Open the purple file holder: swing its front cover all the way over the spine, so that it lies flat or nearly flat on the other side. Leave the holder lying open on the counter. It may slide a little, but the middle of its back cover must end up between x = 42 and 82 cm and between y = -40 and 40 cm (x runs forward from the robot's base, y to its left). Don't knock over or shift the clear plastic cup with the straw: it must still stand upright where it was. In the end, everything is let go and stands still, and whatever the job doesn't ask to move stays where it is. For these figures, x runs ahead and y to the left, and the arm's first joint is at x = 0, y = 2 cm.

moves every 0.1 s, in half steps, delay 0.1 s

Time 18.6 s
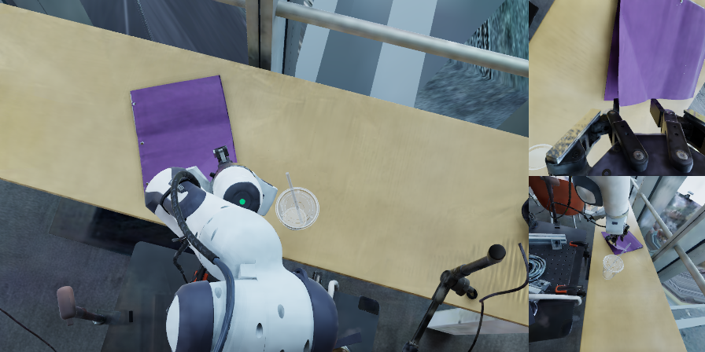C574 R475834345486589543469455584048e492694253

R503500497
R500500500
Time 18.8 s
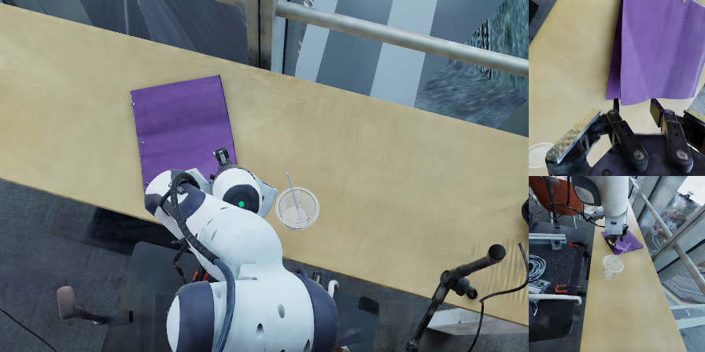C574 R475834344487589543469455584048e492694253

hold
hold
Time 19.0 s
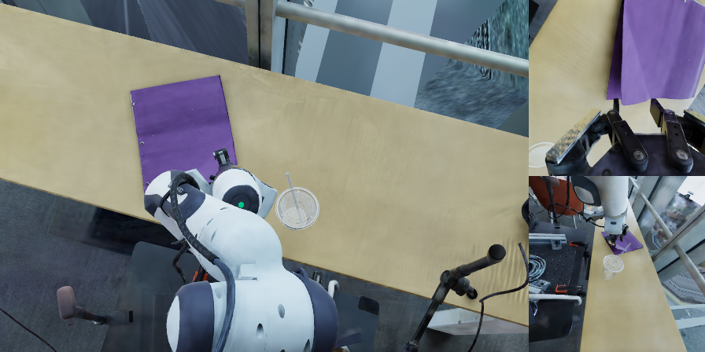C574 R475834344487589543469455584048e492694253

hold
hold
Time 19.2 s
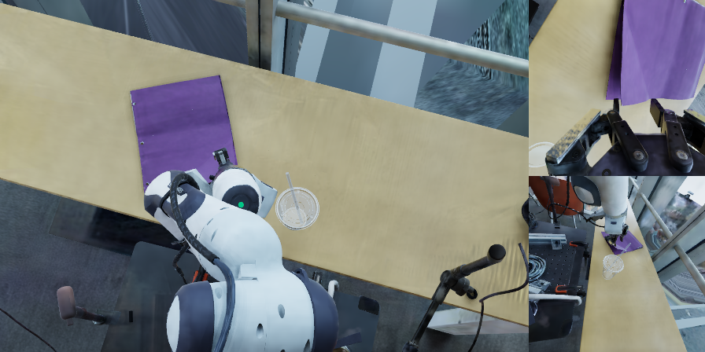C574 R475834344487589543468455583048e492694253

hold
R498518507
R497536514
R495556521
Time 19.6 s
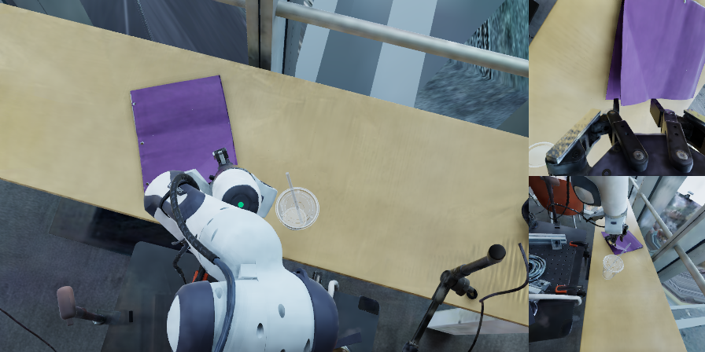C574 R475835344487589543468455583048e493694253

R490572531
R489576540
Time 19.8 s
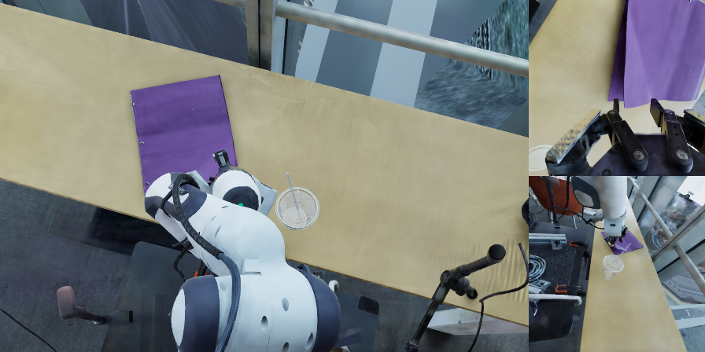C574 R475838344488589543468455583048e494696255

R489574545
R490562542
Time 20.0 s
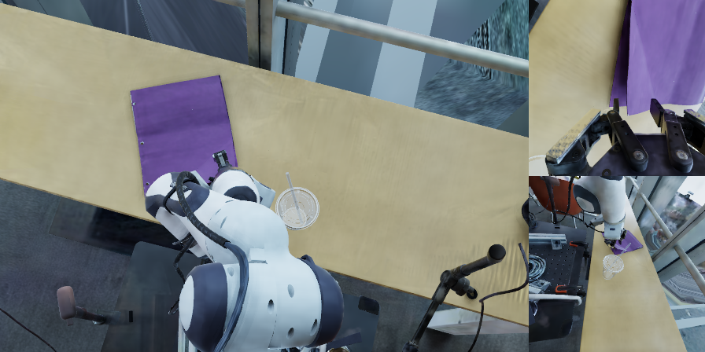C574 R474843345487589543468455584048e496700260

R493548539
R497532531500500500488
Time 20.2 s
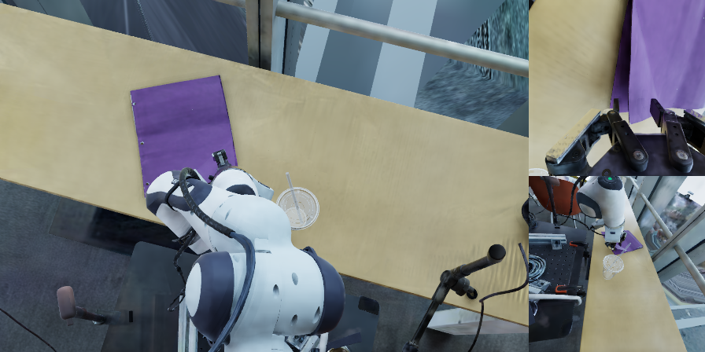C574 R474847347487589543469455584048e497704263

R500518523500500500488
R501510519499500498491
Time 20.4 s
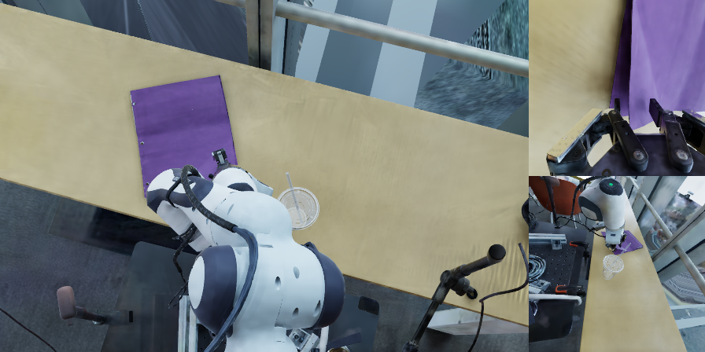C574 R473849348487589543469455584041e497706265

R501506515
R498506511
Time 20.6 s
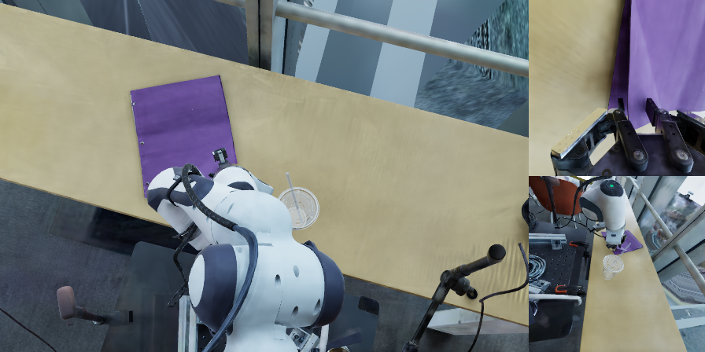C574 R474849349487589543469455584036e497707265

R497504510
R498504507
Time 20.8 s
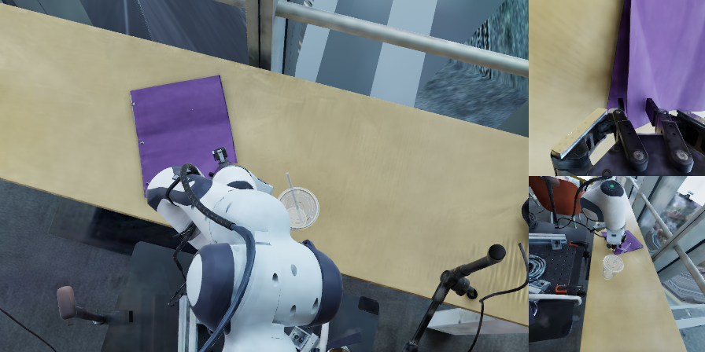C574 R474849350488589543468455584036e496707266

R500504504
R501504502
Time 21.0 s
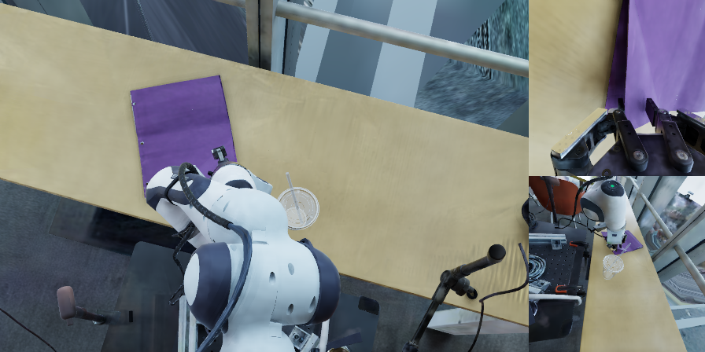C574 R473850350488589543468455584036e495707266

hold
R493492503500488496487
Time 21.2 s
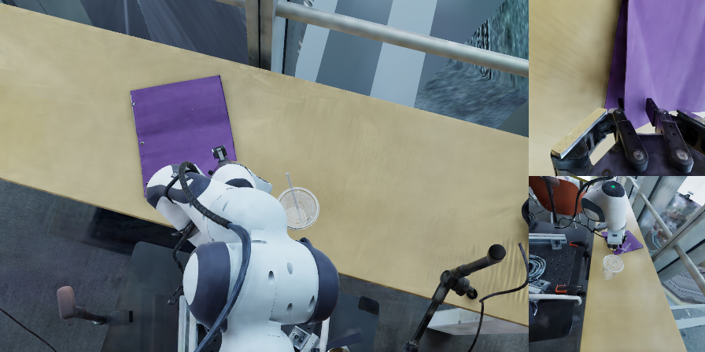C574 R473850351488590543468456584036e495707266

R485480506503476490487
R477472513505468485480
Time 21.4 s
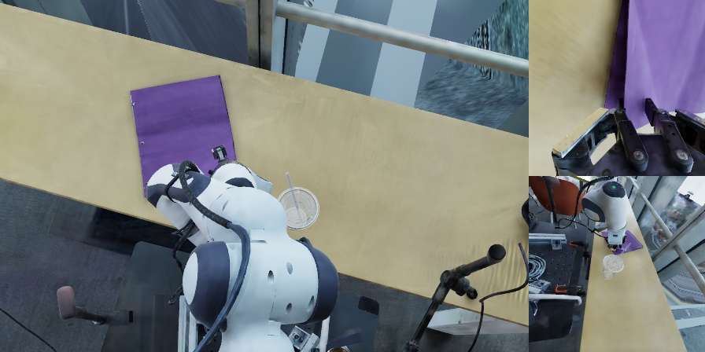C574 R473850351487590543466456583030e495707266

R473468512504462483487
R478478504496468489489
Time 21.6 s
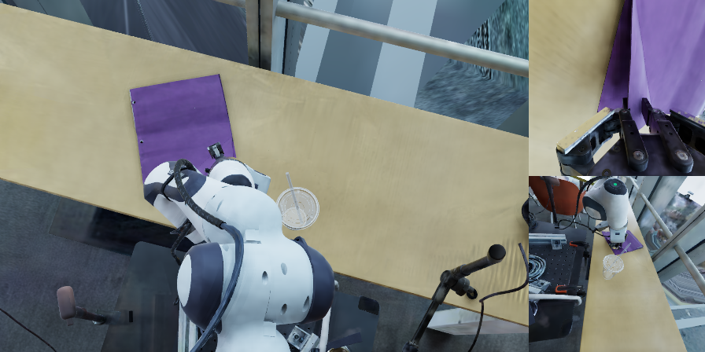C574 R471848353487589543458455579019e492706266

R485488493486474497500
R494496485474478505500
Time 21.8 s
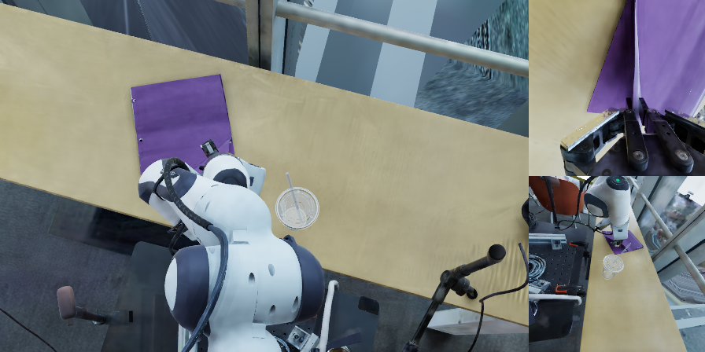C574 R469846354486590542451457576013e489704266

R494492483466480511500
R492492479460480513500
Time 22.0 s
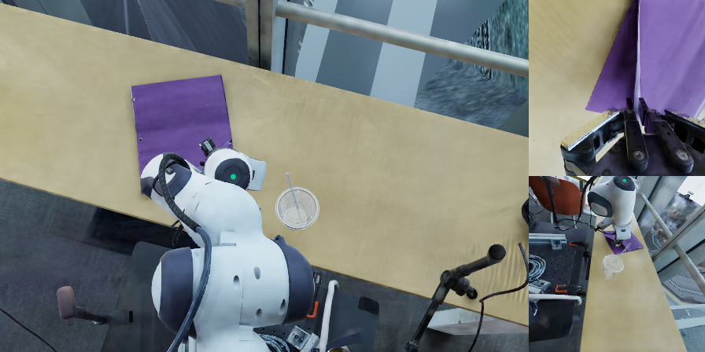C574 R468846354482592535447461576012e485702265

R490492478458482513500
R490492478457486512500
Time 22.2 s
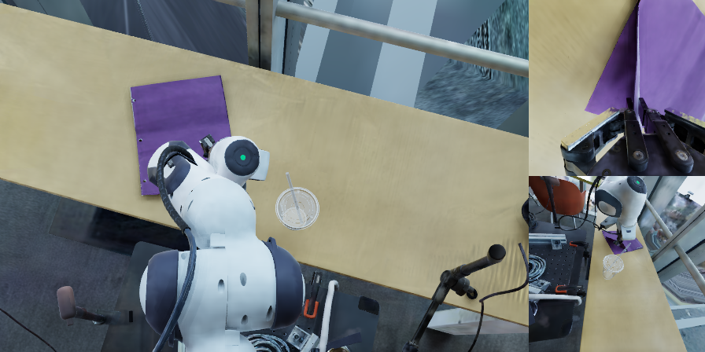C574 R467846354476594525444466576012e482701264

R492492479457488512500
R495494481455490512500
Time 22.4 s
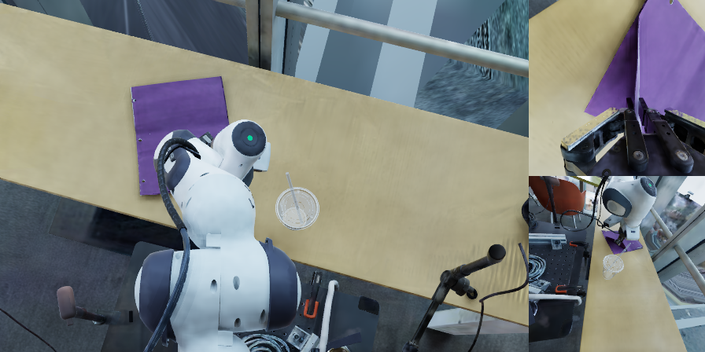C574 R465845352471595513442471576012e481700264

R498498484455490512500
R500504487455490510500
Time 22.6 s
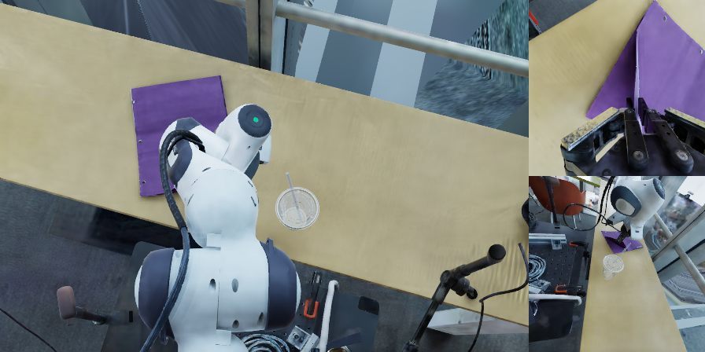C574 R463843351466594502440476576012e481701264

R502510489455490510500
R504514492460492508500
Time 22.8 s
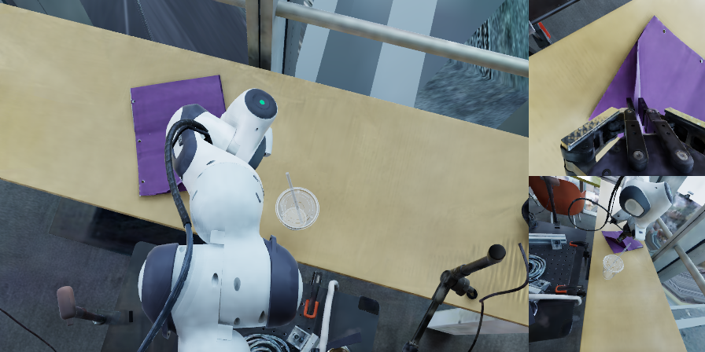C574 R462841350461592491438481576012e482703266

R509516495468494506500
R503512507477498500488
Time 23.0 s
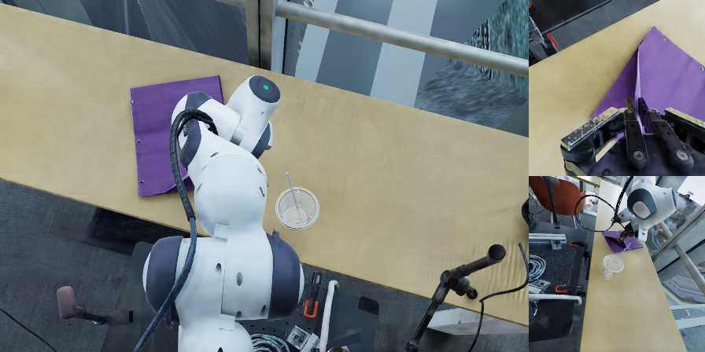C574 R461841349458589482436485575012e482706269

R496506518486500497488
R501504515489502493491
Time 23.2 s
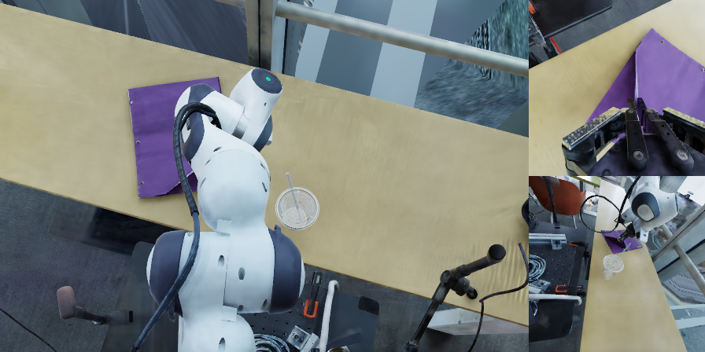C574 R460841350456587478435487575006e483709271

R506508504490504491500
R508502493498504488500
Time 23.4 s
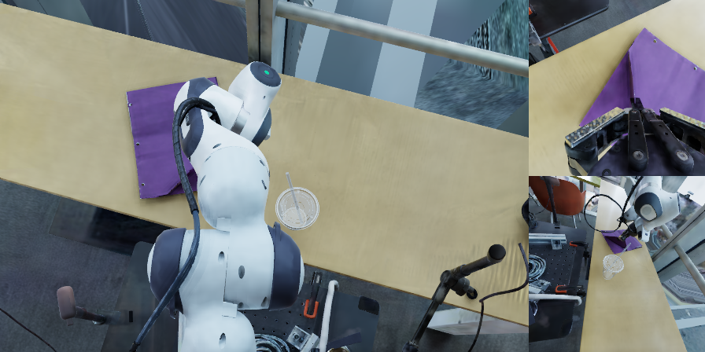C574 R459840352456587477435487575002e483710272

R510492488505504485500
R508474482516502481498
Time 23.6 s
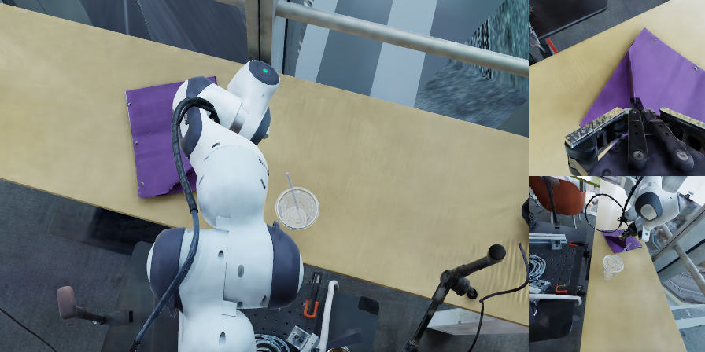C574 R458840353456587477435487575002e482710272

R505458473525502476498
R497440456534498470498
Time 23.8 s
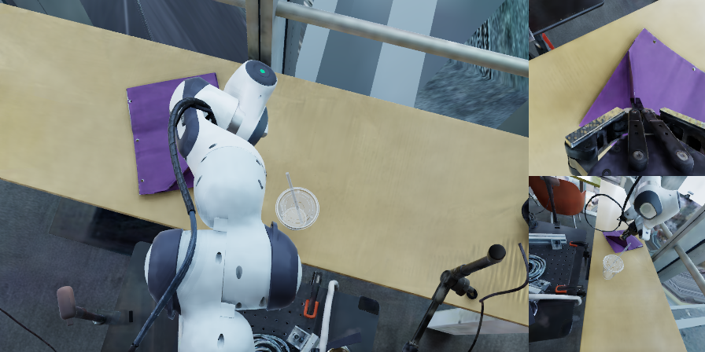C574 R458839355458589481435485574002e481708271

R491426446539494468498
R484422435541490466498
